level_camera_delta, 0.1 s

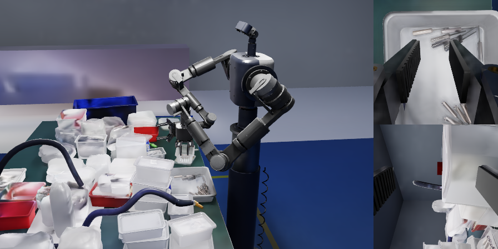R -173 740 1899, -89 -2 -45, -2 100 1, 74. L -13 780 1706, -3 93 37, 100 0 7, 29. Camera 962, 0 34 94, 100 0 0

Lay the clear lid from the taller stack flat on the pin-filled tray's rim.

R509507491499502497501 L500500500500500500502
